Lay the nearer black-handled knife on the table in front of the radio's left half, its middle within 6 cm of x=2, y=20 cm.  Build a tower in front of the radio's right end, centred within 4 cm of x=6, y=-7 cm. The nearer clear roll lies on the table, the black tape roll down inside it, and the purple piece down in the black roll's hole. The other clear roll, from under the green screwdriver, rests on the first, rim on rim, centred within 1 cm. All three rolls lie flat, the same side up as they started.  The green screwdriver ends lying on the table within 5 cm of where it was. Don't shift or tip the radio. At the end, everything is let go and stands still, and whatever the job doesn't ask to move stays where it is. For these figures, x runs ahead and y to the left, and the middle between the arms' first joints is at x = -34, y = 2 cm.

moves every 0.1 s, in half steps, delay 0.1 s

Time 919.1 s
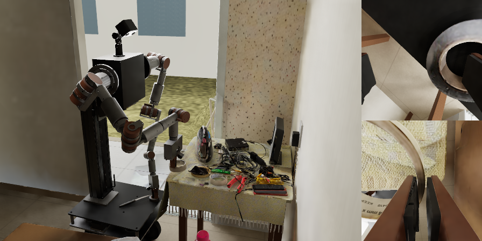C520 R490701628500600500463500407006e444641568 L457817733510591460474541587072e458689809

L500502500
L500500500
hold
hold
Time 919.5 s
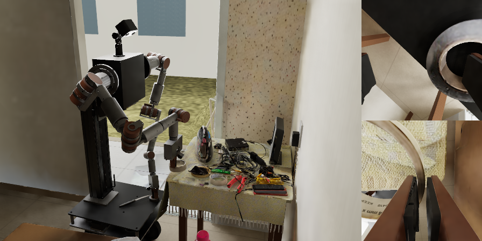C520 R490701628500600500463500407006e444641568 L457817733510591460474541587072e458689809

hold
L502496499
L502492499
L497494499
L496500500
L497500499
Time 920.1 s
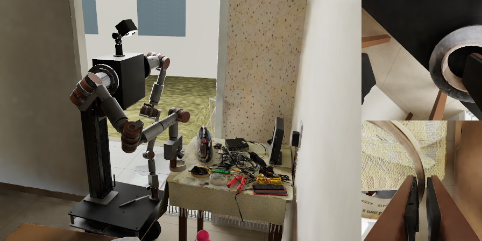C520 R490701628500600500463500407006e444641568 L456816733510591460473541587072e457689810

L497498497
L497500499
L500502500
L500502500
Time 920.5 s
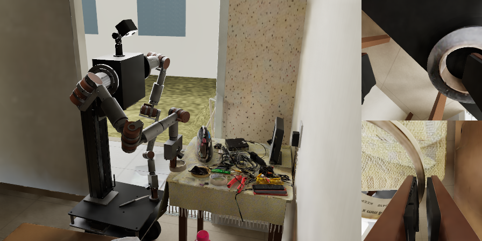C520 R490701628500600500463500407006e444641568 L456816733510591460474541587072e457689810

L499502498
L500502500
L502502499
L501502497
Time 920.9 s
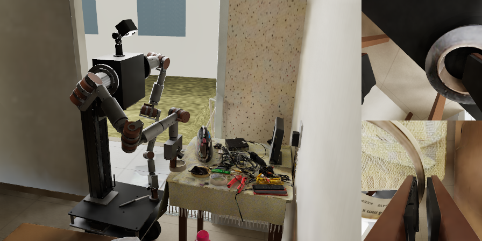C520 R490701628500600500463500407006e444641568 L456817733510591460474541587072e458689809

L501502497
L500502500
L500504500
hold
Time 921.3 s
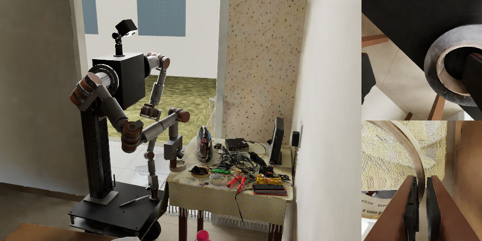C520 R490701628500600500463500407006e444641568 L456818733510591461473541587072e459688807

L501502497
L499500503
L498500505
L496500506
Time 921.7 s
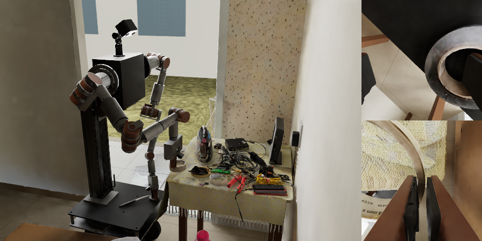C520 R490701628500600500463500407006e444641568 L456818733510591460473541587072e459688806

L496500506
L494500507
L496500506
L496500506
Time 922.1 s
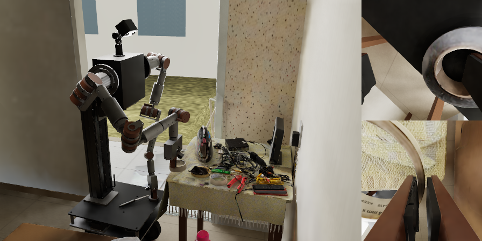C520 R490701628500600500463500407006e444641568 L455818734510591460473541587072e458688807

L496498506
L495500508
L495500508
L496500506
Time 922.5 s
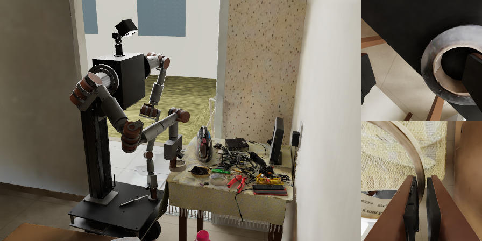C520 R490701628500600500463500407006e444641568 L454817735510591460473541587072e457689809

L494500507
L495500508
L495500508
L494500507
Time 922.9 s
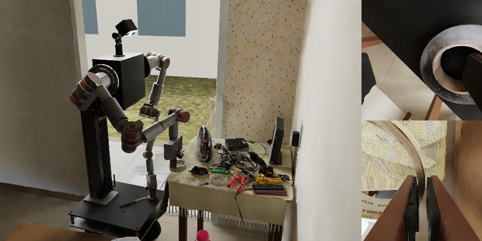C520 R490701628500600500463500407006e444641568 L453817736510591460473542587072e457689811

L495500508
L496500508
L494500507
L494500507
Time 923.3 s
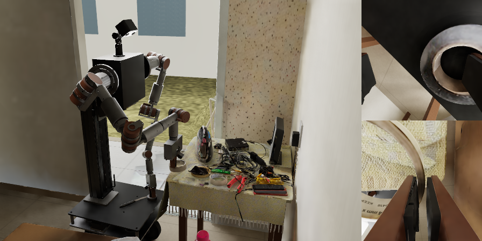C520 R490701628500600500463500407006e444641568 L452817737511591460473541587072e456689812

L494500507
L494500507
L494500507
L496500506
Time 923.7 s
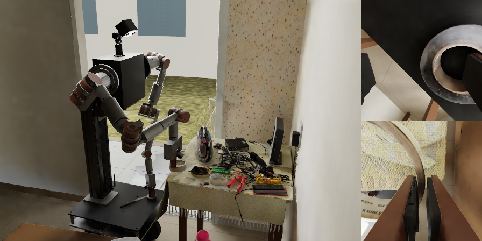C520 R490701628500600500463500407006e444641568 L451817738511591460473542587072e455689813

L498502505
L496502506
L496500506
L498500505
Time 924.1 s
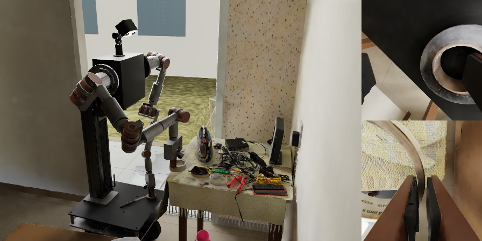C520 R490701628500600500463500407006e444641568 L450817739511591460474542587072e455689814

L497500503
L495500504
L498500505
L497500503
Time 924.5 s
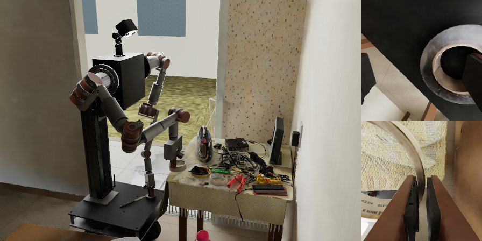C520 R490701628500600500463500407006e444641568 L449817740511591460474542587072e454689815

L495500504
L496500506
L497500503
L497500503
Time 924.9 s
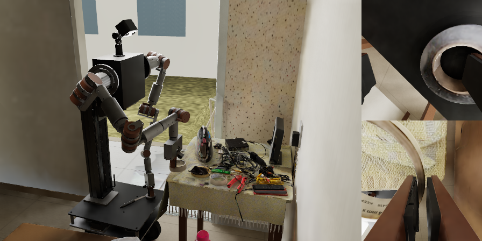C520 R490701628500600500463500407006e444641568 L449817740511591460474542587072e454689815

L496500506
L496500506
L497502503
hold
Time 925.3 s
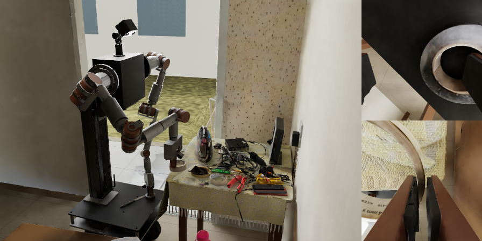C520 R490701628500600500463500407006e444641568 L448817741511591460474542587072e454689816

hold
hold
hold
L501492502
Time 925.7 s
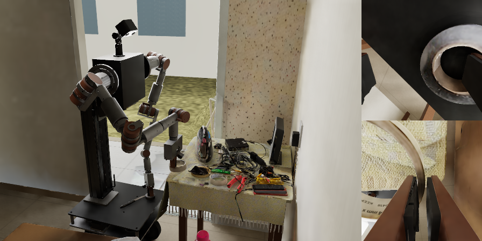C520 R490701628500600500463500407006e444641568 L448817741511591460474542587072e454689815

L500484500
L498476501
L500468500
L499458503
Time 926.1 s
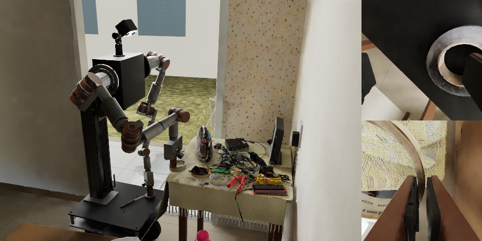C520 R490701628500600500463500407006e444641568 L448813741510591460474541587072e450689821

L497452503
L494474502
L496494501
hold
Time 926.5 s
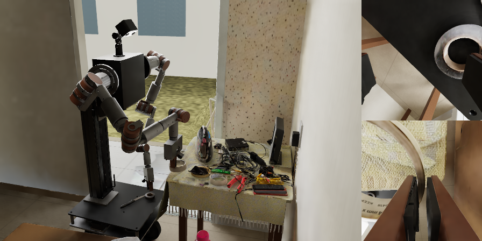C520 R490701628500600500463500407006e444641568 L448807741510591460473541587072e448689829

hold
hold
hold
L501502502503498501500e499500498
L500504504504494505500e499500496
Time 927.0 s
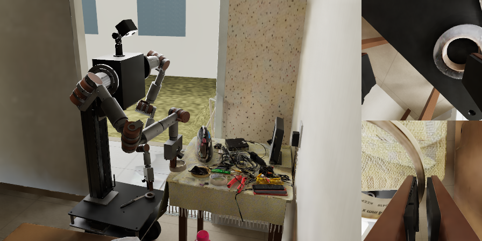C520 R490701628500600500463500407006e444641568 L448807742510591461472541587072e448689829

L500504506504488509500e501500497
L499508513507484512500e503500497
L493510515509482518500e504500494
L489510515508478522500e504500494
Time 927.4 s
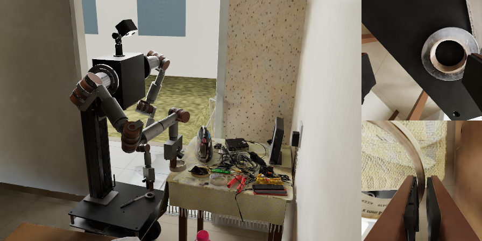C520 R490701628500600500463500407006e444641568 L447808745506594465461534586072e448689828

L483508513508476522500e504500492
L477506513509478524500e504500492
L471504509508478527500e504500492
L467500504508480527500e505500492
